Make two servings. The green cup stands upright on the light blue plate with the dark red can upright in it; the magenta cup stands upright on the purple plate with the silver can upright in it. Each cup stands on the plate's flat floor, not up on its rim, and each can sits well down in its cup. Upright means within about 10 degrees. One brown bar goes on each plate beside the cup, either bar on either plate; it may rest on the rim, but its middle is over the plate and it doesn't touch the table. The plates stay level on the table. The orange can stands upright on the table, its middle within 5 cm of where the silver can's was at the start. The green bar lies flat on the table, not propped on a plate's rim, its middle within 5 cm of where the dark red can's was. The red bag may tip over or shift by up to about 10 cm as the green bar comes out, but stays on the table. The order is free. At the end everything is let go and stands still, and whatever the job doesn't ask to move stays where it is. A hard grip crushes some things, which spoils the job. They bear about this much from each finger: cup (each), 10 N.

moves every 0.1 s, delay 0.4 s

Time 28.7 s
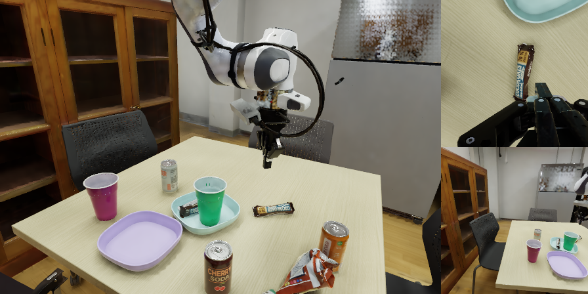C522 R537584417501600504474496597002e465468334

R522555508498504500532
R515544507499502501523
R512534507500501500515
R509519506501501500507
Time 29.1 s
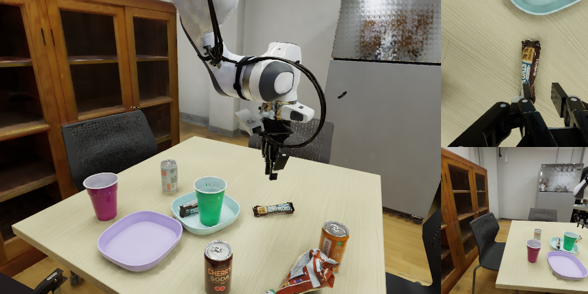C522 R542596417500600500480500598037e468475338

R507508505
R506501504
R505498502
R504499501
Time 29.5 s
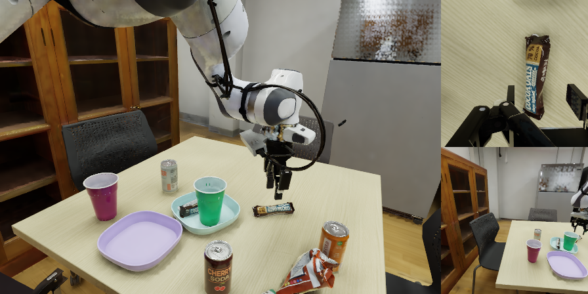C522 R544607417500600498481502598060e472485342

R503500500
hold
hold
R499501502
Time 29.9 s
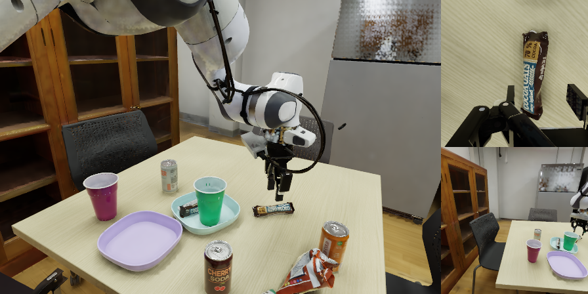C522 R545608418500600498481502598061e472487343

hold
hold
hold
hold
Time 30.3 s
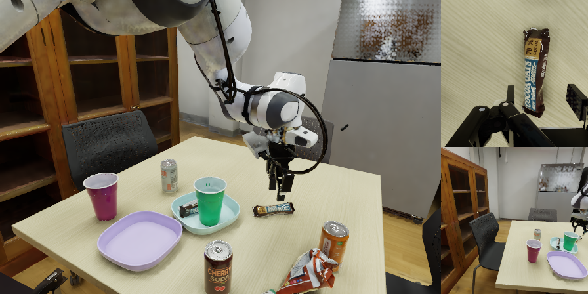C522 R546608418500600499482501598061e473487342

hold
R498509499
R494518499501498499500
R494529499
R495537499501499500500
R497536498
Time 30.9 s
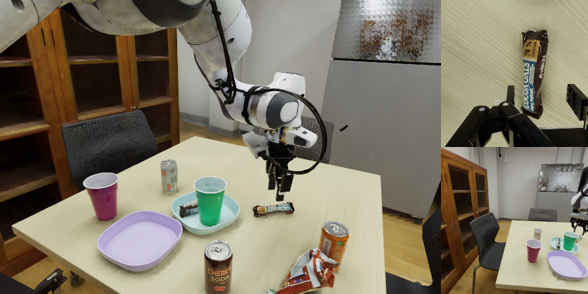C522 R545609419500600499482501598061e473487342

R499531499
R501518500500500500460
R501508502500500500460
R501500503500500500460
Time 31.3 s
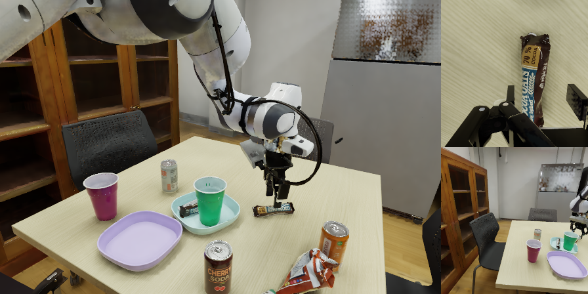C522 R544616419500600500482500598061e474491343

R501497502500500500460
R500497501500500500460
R499499500500500500469
R499499499500500500478
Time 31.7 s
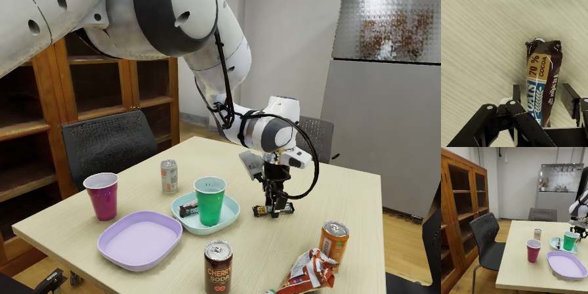C522 R544623418500600500482500598040e475495344

R499499499500500500479
R499499499500500500479
R499499499500500500479
hold
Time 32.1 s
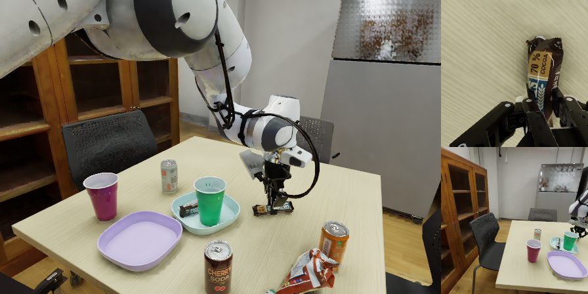C522 R544623419500600500482500598021e475495344

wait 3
R499487499
R498475498
R498452498
R496432495
R489417490498499501490
R482409484497497502490
R464414476496493502490
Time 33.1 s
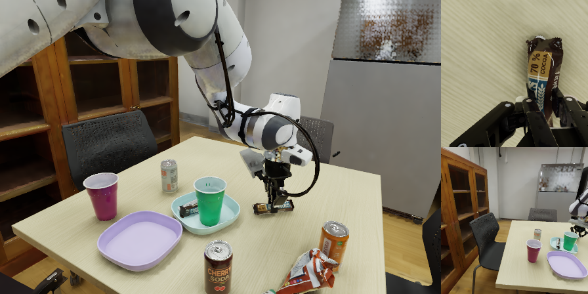C522 R545619420501600502482498598021e474492343

R450423469496489501490
R432445462496484500490
R420463456496481500490
R412481452496478499490
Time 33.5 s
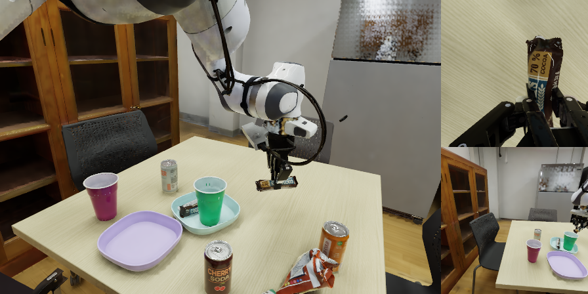C522 R544595422501600503481497598021e470479339

R411492452498477498490
R412498453499476498490
R413499454499476498490
R416498455500476497490
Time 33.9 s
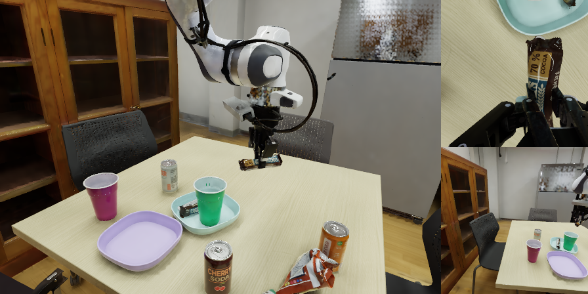C522 R528582416499600502468498595021e461464332

R417496456500476497490
R418495457501475497490
R419494458501475497490
R421497460501475496490
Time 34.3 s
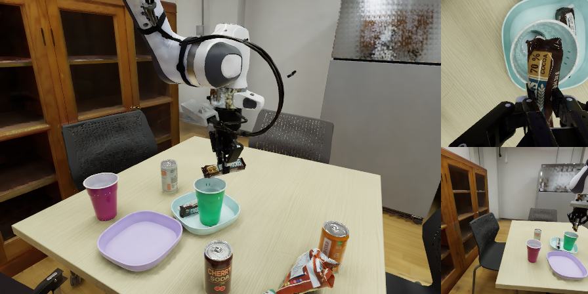C522 R502583407497600500448499586021e451452323

R423500461502476496490
R429515464502477496490
R435528467502479497490
R451545474502483497490
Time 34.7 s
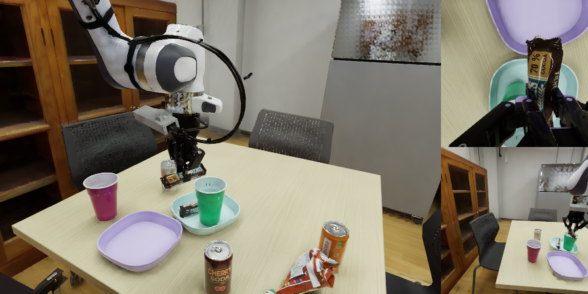C522 R474585396497600499428499570021e441444314

R465557481501486498490
R481561490501491498490
R491563498501495499490
R498557503
